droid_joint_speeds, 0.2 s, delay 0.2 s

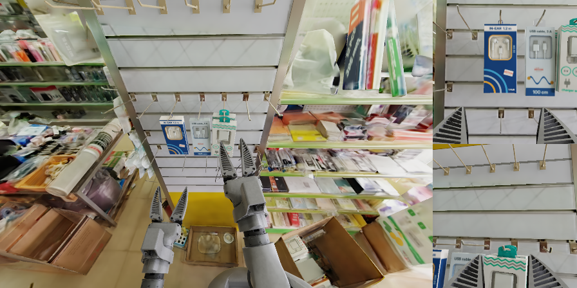R joints -51 2 -56 -129 0 -40 -47, 555 141 1579, 94 19 30, 18 -98 4, 56. L joints 105 -3 -25 -145 -15 14 -17, 503 355 1394, 99 1 12, 1 -100 -1, 94. Camera 196 177 1901, 75 3 -66, 2 -100 -1

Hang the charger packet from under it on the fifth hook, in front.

[-0.06, 0.07, 0.02, 0.03, -0.09, 0.01, 0.08, 0.51, 0.00, 0.00, 0.00, 0.00, 0.00, 0.00, 0.00, 0.20]
